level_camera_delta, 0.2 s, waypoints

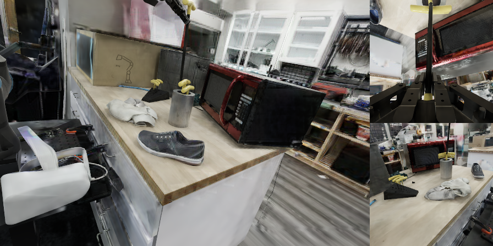R -21 -112 781, 75 65 -14, 25 -8 97, 11. Camera 325, 7 37 93, 98 -19 0

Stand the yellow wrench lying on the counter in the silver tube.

R502519503500500501490
